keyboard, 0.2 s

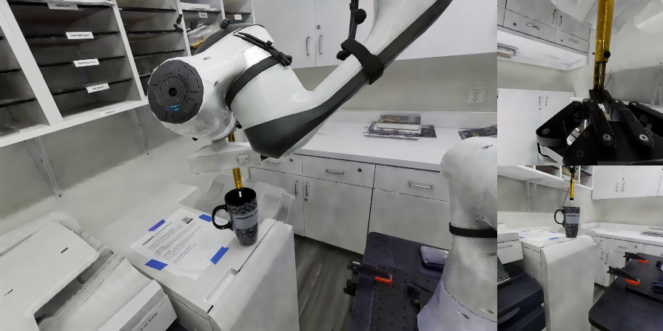R -72 180 584, 5 42 91, -100 6 3, 18. Camera 518, -6 45 89, 99 12 0

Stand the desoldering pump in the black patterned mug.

> d5 f3 w2 i1 x18
